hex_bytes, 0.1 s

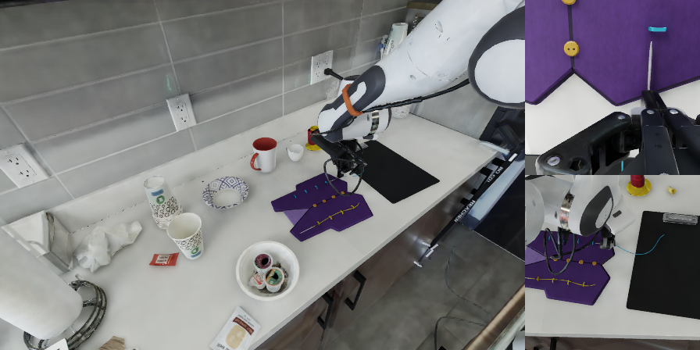R 241 607 688, 1 100 -1, -46 2 89, 1. Camera 631, -4 65 76, 100 6 0

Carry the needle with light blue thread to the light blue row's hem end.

7FF7FF808800800800FF9
